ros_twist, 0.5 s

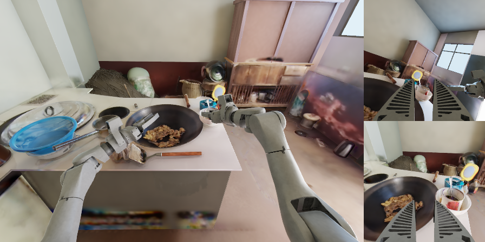R 765 -121 209, 84 33 -42, 37 -93 0, 46. L 675 164 237, 76 -63 17, -64 -67 38, 45. Base. Camera 47 23 621, 84 0 -55, 0 -100 2

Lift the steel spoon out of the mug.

right_twist: {linear: {x: 0.000, y: 0.000, z: 0.000}, angular: {x: 0.00, y: 0.00, z: 0.00}}
right_gripper: {position: 0.046}
left_twist: {linear: {x: 0.000, y: 0.000, z: 0.000}, angular: {x: 0.00, y: 0.00, z: 0.00}}
left_gripper: {position: 0.045}
cmd_vel: {linear: {x: 0.043, y: -0.022}, angular: {z: 0.004}}
